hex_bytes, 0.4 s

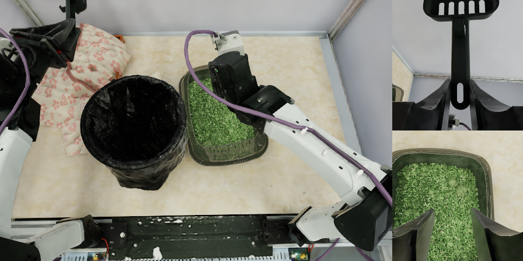R 98 580 373, -4 55 83, 97 -17 16, 46. L -276 418 403, 24 2 97, -5 -100 3, 21. Camera 789, 1 94 35, 100 -1 0

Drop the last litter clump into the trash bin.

5347D1B097148227E5794800800800800800800FFF
